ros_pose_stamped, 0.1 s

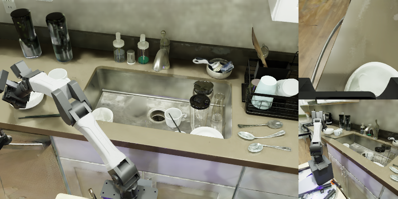R 296 573 67, 1 77 -64, 94 22 28, 45. Camera -551 -181 993, 72 14 -68, 19 -98 0
pose: {position: {x: 0.2959, y: 0.5729, z: 0.0671}, orientation: {x: -0.518, y: -0.742, z: -0.352, w: 0.239}}
gripper: {position: 0.0452}

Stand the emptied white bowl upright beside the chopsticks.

pose: {position: {x: 0.3062, y: 0.5469, z: 0.1299}, orientation: {x: -0.509, y: -0.737, z: -0.373, w: 0.243}}
gripper: {position: 0.0585}
